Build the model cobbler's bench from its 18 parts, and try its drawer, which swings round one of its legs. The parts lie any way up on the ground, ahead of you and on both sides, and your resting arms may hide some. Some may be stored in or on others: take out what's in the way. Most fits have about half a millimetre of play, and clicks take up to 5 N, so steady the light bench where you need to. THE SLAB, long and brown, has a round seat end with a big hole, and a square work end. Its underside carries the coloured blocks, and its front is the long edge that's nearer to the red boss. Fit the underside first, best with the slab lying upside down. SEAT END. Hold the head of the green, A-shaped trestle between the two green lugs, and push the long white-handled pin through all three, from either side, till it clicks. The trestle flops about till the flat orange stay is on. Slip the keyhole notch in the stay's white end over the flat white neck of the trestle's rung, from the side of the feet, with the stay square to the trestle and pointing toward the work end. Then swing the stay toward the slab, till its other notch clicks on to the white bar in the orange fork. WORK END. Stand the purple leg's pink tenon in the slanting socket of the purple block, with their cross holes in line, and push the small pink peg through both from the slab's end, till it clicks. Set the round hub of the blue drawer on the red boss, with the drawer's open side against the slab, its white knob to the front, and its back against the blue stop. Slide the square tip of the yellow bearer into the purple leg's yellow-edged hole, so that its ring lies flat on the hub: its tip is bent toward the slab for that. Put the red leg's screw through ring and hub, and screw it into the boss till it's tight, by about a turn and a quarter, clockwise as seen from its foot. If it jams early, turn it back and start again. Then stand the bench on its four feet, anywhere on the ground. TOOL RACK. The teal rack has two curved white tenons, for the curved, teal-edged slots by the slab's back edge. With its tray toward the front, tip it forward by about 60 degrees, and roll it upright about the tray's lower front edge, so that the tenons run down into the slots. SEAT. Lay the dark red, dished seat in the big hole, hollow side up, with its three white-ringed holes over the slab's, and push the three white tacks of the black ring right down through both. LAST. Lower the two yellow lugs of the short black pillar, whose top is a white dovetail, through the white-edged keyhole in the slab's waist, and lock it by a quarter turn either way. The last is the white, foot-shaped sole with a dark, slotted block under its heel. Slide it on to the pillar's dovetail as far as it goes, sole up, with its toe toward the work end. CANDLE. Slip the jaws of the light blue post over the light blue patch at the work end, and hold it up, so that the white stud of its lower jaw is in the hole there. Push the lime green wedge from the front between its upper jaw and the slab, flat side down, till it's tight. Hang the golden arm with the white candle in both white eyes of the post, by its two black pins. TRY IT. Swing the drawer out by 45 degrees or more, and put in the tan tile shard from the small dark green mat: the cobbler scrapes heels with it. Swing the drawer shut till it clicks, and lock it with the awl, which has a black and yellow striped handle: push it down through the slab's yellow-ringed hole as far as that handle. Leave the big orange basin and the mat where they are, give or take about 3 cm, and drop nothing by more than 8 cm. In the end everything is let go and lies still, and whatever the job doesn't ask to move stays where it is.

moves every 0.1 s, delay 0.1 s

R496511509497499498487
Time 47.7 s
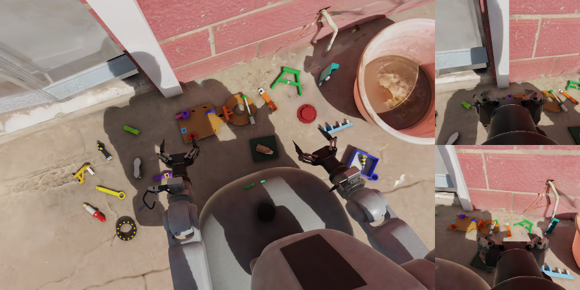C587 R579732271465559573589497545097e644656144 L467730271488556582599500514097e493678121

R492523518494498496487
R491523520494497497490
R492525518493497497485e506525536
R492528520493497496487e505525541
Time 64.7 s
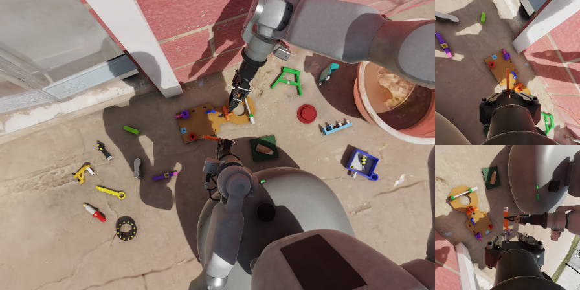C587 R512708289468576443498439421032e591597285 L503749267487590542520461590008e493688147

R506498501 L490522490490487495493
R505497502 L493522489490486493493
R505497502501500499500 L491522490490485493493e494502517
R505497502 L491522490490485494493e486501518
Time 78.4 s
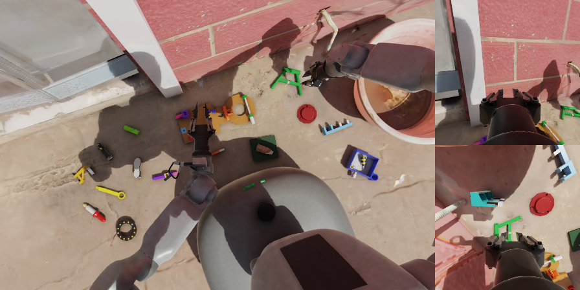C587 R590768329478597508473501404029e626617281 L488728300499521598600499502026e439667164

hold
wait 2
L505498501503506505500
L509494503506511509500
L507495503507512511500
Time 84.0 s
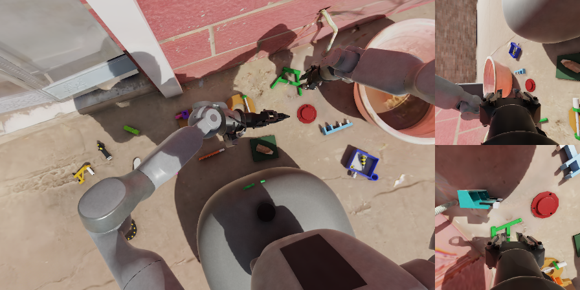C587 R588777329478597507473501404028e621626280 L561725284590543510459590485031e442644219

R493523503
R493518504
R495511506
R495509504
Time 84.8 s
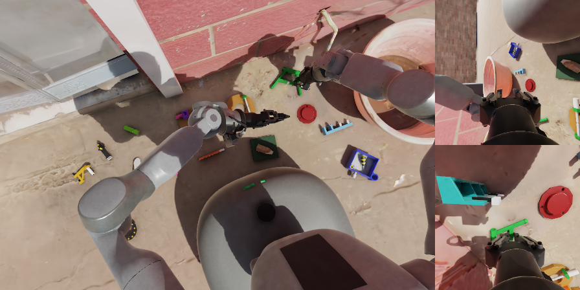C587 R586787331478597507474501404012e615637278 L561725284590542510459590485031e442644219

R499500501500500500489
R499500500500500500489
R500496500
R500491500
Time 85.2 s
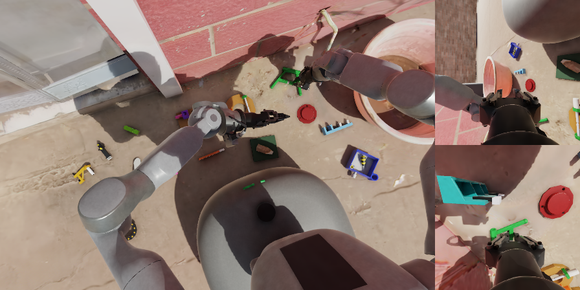C587 R585787331478597507474501404012e615636279 L561725284590542510459590485031e442644219

R500480501
R502471500
R501468499
R502469497
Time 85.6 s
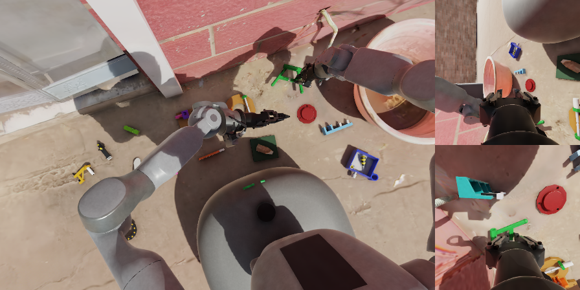C587 R585778332478597508474502404012e618628281 L561725284590542510459590485031e442644219

R502482496
R502494498
R502501497
hold
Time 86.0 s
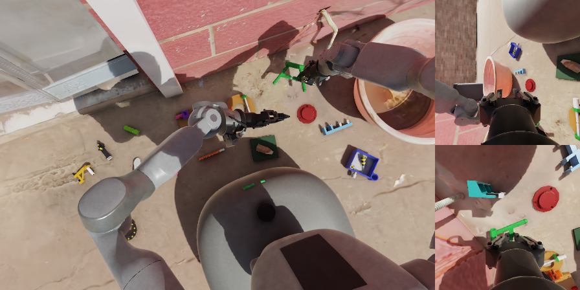C587 R585772331478597507474501404012e622621282 L561725284590542510459590485031e442644219

hold
R496491487499496503490 L496500498
R492482476499492505490 L492499496500500499500
R491478472498491506490 L490499496
R490479470497491507490 L490500496499500499500e495490502
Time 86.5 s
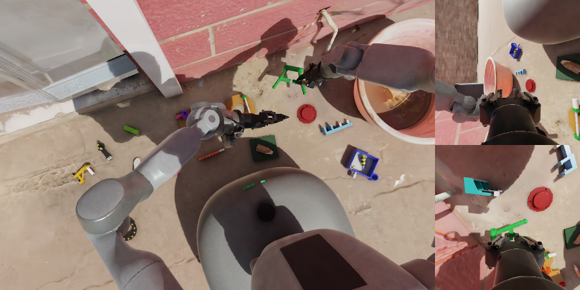C587 R583767326473596505481500402012e625617281 L559724283590542510460590485031e441643219

R490479470498491507490 L491500495e496488505
R490479471498491507490 L489501496499501500500
R490479470498491507490 L489500497
R490478471498491507490 L489500497499500499500
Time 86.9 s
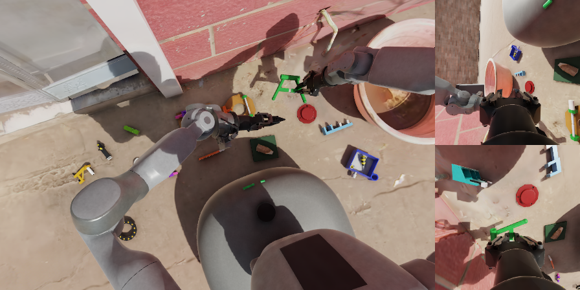C587 R578759314464593498495496400012e631609280 L556724281591540508461591484031e439640219

R490478471498491507490 L489500497
R490478471498491507490 L489501497e497488504
R489478471497491507490 L489501496499500499500e497486506
R489479471498491507490 L490500496
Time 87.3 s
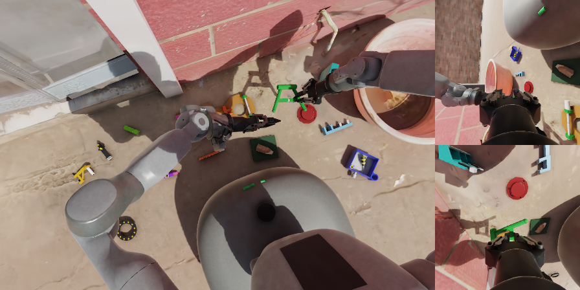C587 R574750303456589490509493401012e636603278 L552723280592539508463591483031e437638219

R489478472498490507490 L490501495499501500500
R490478471498491507490 L490500496
R490480475498492506490e514493493 L490500497500500499500
R494487483499495504490 L493500498e500489507
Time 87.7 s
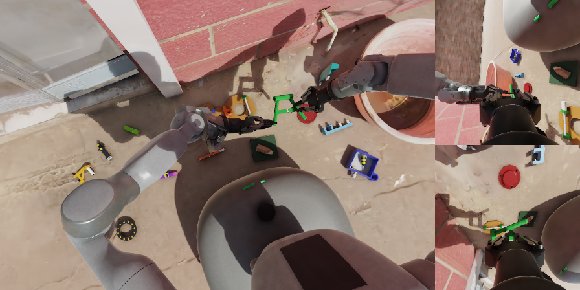C587 R570742292450584481524492403012e640599276 L549723278592538507464592483031e436635219

R493488488499496504490 L493502499e502487510
R493487488499496504490 L494501499499501501500
R493488488499496503490 L495501499
R495491490500496503490 L496500499
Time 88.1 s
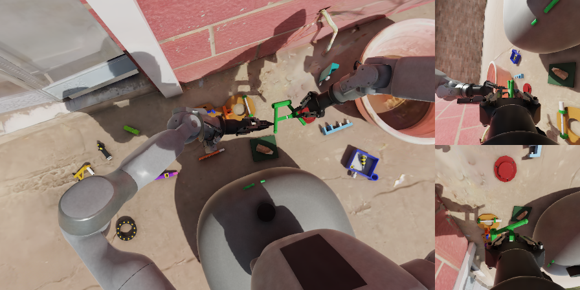C587 R568737286447582476530492405012e643598275 L547723277593537506464592482031e436632221

R496493491500497503490 L496500499
R497494493499498502490 L496500499e502490508
R497494494 L497500499e504489510
R497494495500498502490 L498501499
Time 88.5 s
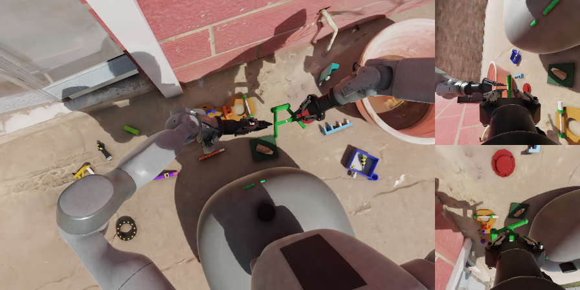C587 R567735283446580474534492406012e644597274 L546723277593537506465592481031e436630222

R497495494500498502490 L498501499500500499500
R498495495500498501490 L498500499
R498496497 L498501499e503494506
R498498499 Le503493506
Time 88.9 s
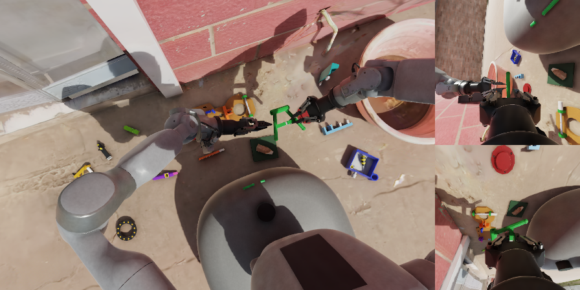C587 R566733281445579472537493407012e644596274 L545722277593536506466592481031e437629223

hold
hold
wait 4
L511505501
L520508501
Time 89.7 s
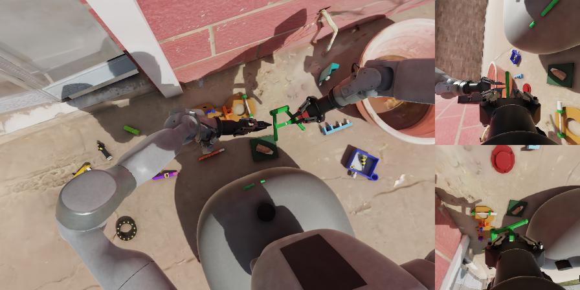C587 R566733280445579472537493407012e644596274 L546723277593537506465592482031e438628225

L523508500
L515506502499500500500
L511505503e511500510
L510504502e511499510
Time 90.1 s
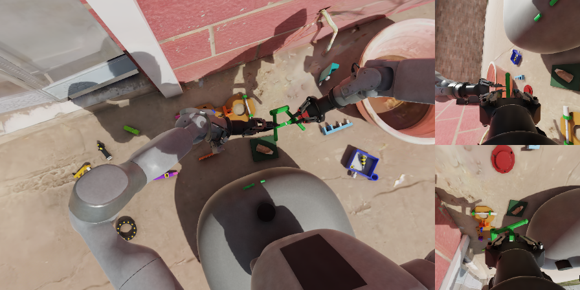C587 R566733281445579472537493407012e644596274 L553725277593536506465592481031e442630227

L508505500
L506505501
L506505501
L504503500
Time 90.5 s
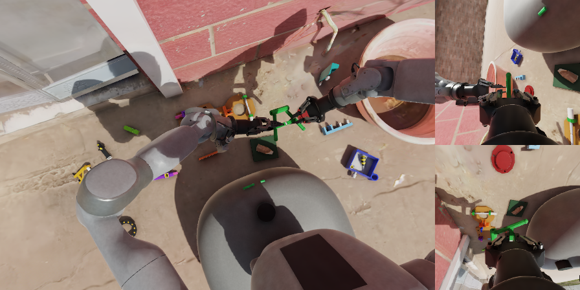C587 R566733281445579472537493407012e644596274 L557727277593536506465592481031e445631230

L504503501
L505503501e508498507
L506503501e509498508
L502502500500501500469
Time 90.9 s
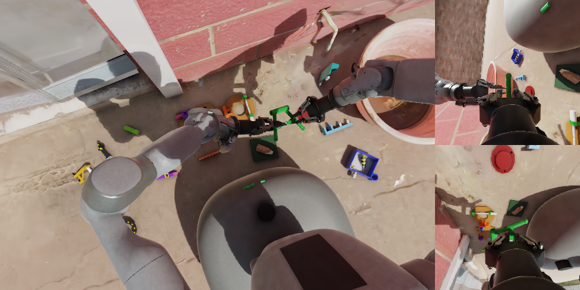C587 R566733281445579472537493407012e644596274 L559728277593536506466592481031e447631231

L499501501500500500469
L498502500500500500480
L500500500500500500489
L500500500500500500489
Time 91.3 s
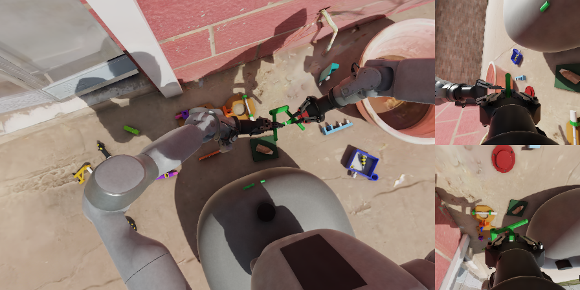C587 R565733281445579472537493407012e644596274 L559728277593536505465592481012e448631232

L500500500500500500489
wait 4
R501500500500500500514
R501500500500500500512
R501500500500500500510
hold
hold
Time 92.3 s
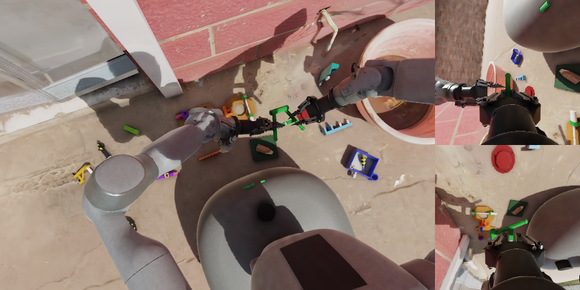C587 R565733281445579472537493407022e645595273 L559728277593536505465592481012e448631232

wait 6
R508488504
R516476509
R517475511
R505482510497505501500 L489495511501496498490
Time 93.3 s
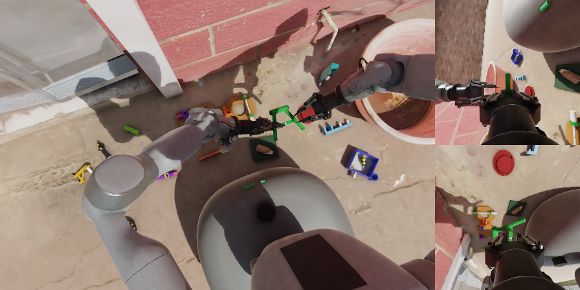C587 R570727283445579472538493408022e647592271 L559728277593536505465592481012e448631232

R494487511494509502500 L479490521502493495490
R490488516493510502500 L472489527503491494490
R494492512496506501500 L481495517502494496490
R494492513496506501500 L482494516502493496490
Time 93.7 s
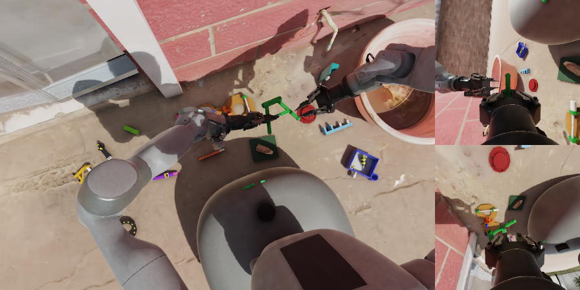C587 R568721287440575472528486405022e650591269 L552724285594530514473594481012e445631229

R490489514494509502500 L479490521503492494490
R489488518494510502500 L473489526503490494490
R493493511496506501500 L482494517502494497490
R493492512496507501500e503505498 L483493517502493496490
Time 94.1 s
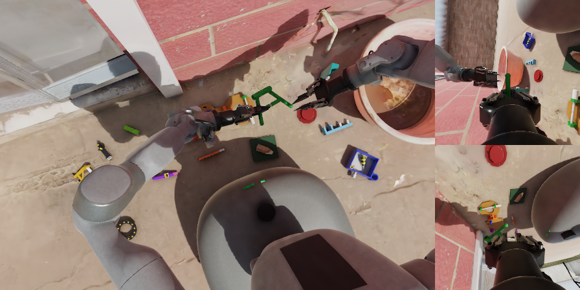C587 R565717292435571473517479404022e650592269 L544720292594522525482597482012e442633226

R490488514493510502500e504505498 L480488522503491493490
R489486517493510502500 L475490524503489493490
R489486518493511502505 L475489524504488493490
R487485519492512502505 L476486525504488492490
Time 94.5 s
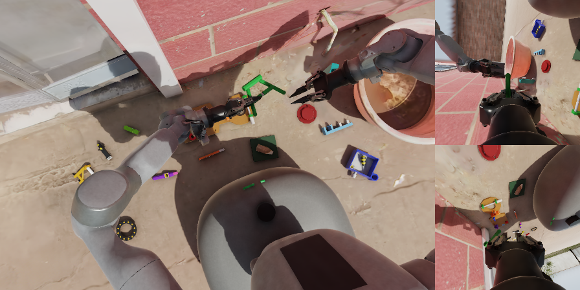C587 R560711298429567476503469405023e650593269 L536715302591510540495599485012e440636223

R490488515493509502500 L480490519503491493490
R489487518493511502500 L481488521504489492490
R485483521490514502500 L479486524504486491490
R490488515494509502500 L486491514502491494490
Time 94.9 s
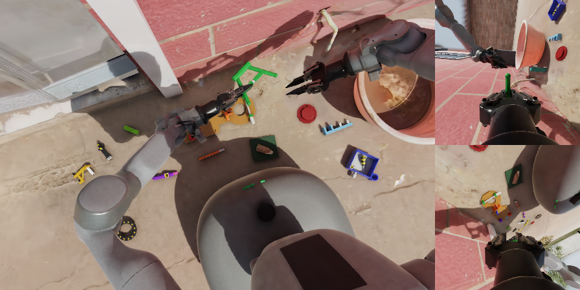C587 R555705305423561480488457411026e650594269 L528709311584497555510599491012e440640220

R490488515494509502500 L488490513503491494490
R486484519490513503500 L485485519505487491490
R484480524490515503500 L486485518505485489490
R484481524490515502500 L490485517504485489490
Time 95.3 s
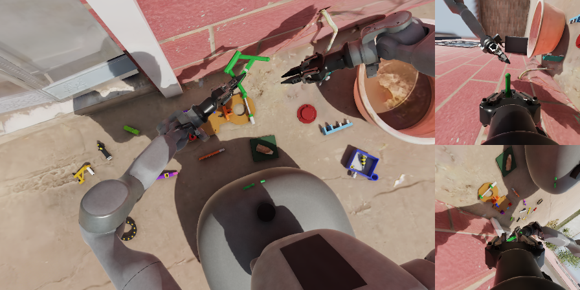C587 R551700311419557485477447418026e651594269 L524704317574486565520598498012e440644217

R483479523489515503505e505504497 L496484514504485489490
R482478523489515504505e505505497 L499483511505485488490
R483478523490515504500 L503484507505486488490
R484479522490515503500 L505485506505485489490
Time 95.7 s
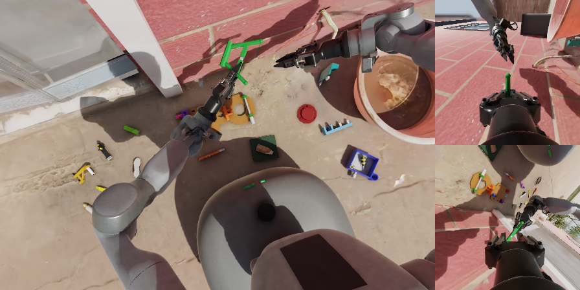C587 R545692321415552496463434435030e652595269 L521697323555471578534593511012e444652215

R489487511494508502500 L504491503503491493490
R490488509495507502500 L507493500502493494490
R489488512493509502500 L503491502503491493490
R488486512493508502500 L510491500503492492490e517521492
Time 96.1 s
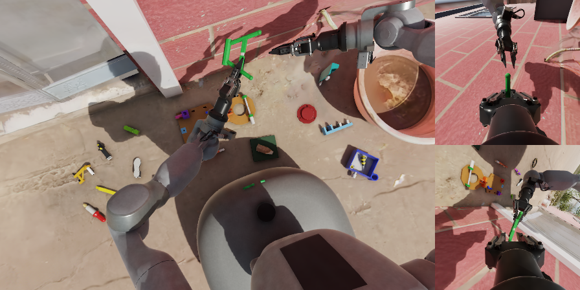C587 R541686328413549504456426448031e652595268 L523693325539461584542588521012e449658214

R493492506496504501500 L505496500501495496490e510515491
R493493505497504501500 L501498500501495497490
R493493506496505501500 L502496500502495497490
R493492505497504501500 L506497499501496496490
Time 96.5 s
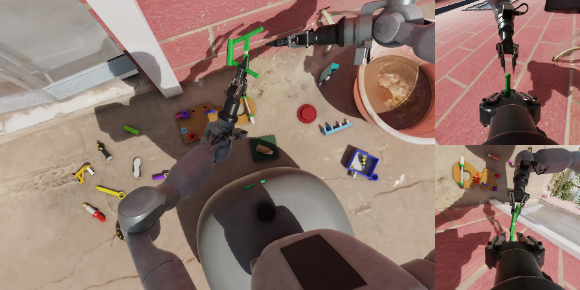C587 R538683331413548508453422458031e652594268 L525690324529457585545585527012e454664212

R494493504498503501500 L503497500501496497490
R494494503497503501500 L501497500501496498490e509512491
R494495503497503501500 L502498499501496497490e510513490
R494495503498503501500 L501499499501496497490
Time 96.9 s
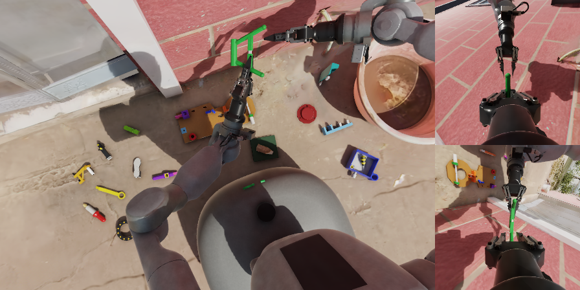C587 R537681334413547512452420463031e652594268 L527689324523454586547582531012e458667210

R494495502498502501500 L503498500501497498490
R495496501
R497498500 Le502504495
R498499500e502504499 L498501500e501504495
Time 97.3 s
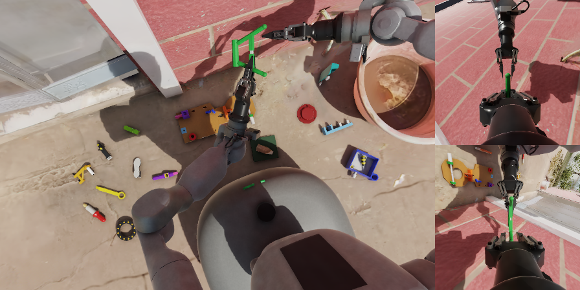C587 R535680334412547513452419466031e652594268 L528688324519453586548581534012e461669209

Re502504499 L498501500
hold
hold
hold
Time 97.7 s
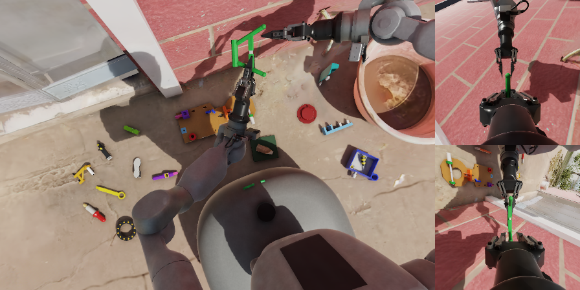C587 R535679334412547513452419466031e652595268 L528688324519453586548581534012e461670209

hold
hold
hold
hold
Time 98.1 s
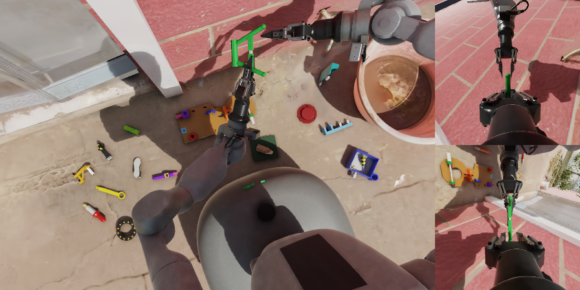C587 R535679334412547512452419466031e651595269 L528688324519453586548581534012e461670208

R489507502
R479512503
R477511500499499499500
R480508501
R483507502
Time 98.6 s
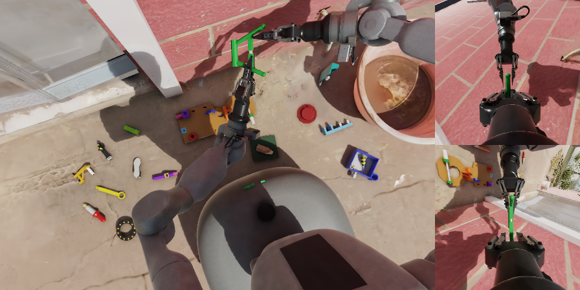C587 R529683336413547512451419467031e647596272 L528688324519453586548581534012e461670208

R485508501
R489504501
R491503501
R492503501
